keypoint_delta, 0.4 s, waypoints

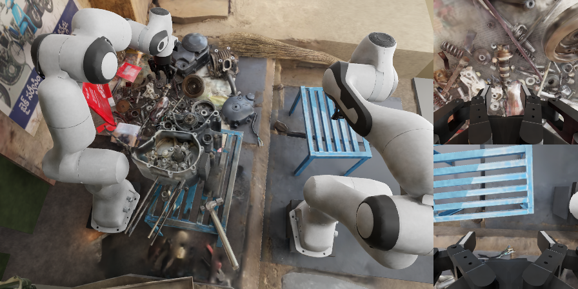R 439 901 571, -1 100 0, -10 0 -100, 85. L -221 1106 843, -9 98 -18, 91 1 -41, 41. Camera 1219, 2 91 42, 100 -2 0

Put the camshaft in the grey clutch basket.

L501540512502499497502501495
